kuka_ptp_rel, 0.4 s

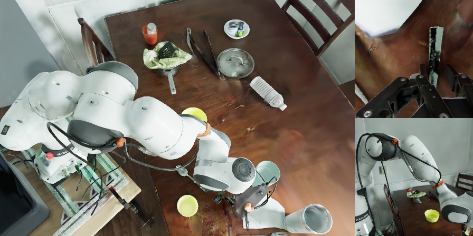R joints -64 43 4 -104 -4 147 -144, 318 -558 15, -1 -1 -100, -100 4 1, 32. Camera 46 -565 1088, 31 31 -90, 72 -70 0

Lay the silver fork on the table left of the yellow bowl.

PTP_REL {A1 -0.23, A2 0.00, A3 0.20, A4 -0.01, A5 -0.24, A6 0.02, A7 0.12}
